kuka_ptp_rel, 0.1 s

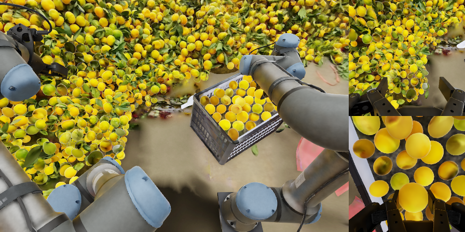R joints -94 -99 -105 -65 90 -110, 517 -486 348, 0 0 -100, 96 27 0, 50. L joints -45 -55 -111 -84 70 40, 378 377 601, 47 -2 -88, 0 -100 2, 87. Camera -154 -26 1125, 57 -3 -82, -2 -100 2

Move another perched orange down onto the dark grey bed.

R: PTP_REL {A1 -1.87, A2 -0.86, A3 2.94, A4 -2.08, A5 0.00, A6 -1.88}
R: GRIP(29.3)
L: GRIP(87.6)
